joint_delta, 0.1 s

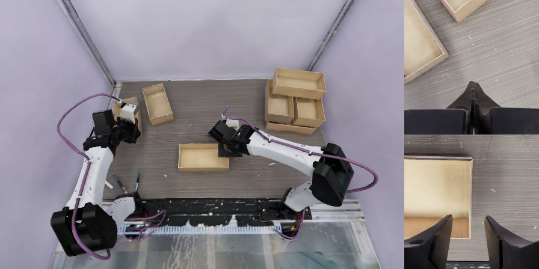R joints 51 89 65 -48 22 47, 224 -79 97, 46 0 -89, 3 -100 1, 42. L joints 10 62 47 -30 22 20, 298 304 155, 71 -26 -65, -34 -94 0, 0. Camera -113 16 856, 49 2 -87, 0 -100 -3

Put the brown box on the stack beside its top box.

R498508474552505496501
